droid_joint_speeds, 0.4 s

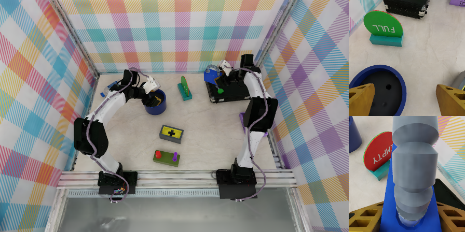R joints -6 120 107 -42 -44 -53, 529 -245 197, 48 64 -60, 84 -53 11, 40. L joints -15 95 78 -34 35 39, 395 104 210, 35 -68 -64, -91 -42 -4, 68. Camera -172 1 967, 50 1 -87, -1 -100 -1

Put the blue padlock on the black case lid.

[-0.18, 0.20, 0.07, 0.30, 0.01, 0.36, 1.00, 0.05, -0.24, -0.22, -0.07, -0.25, -0.30, 0.26]
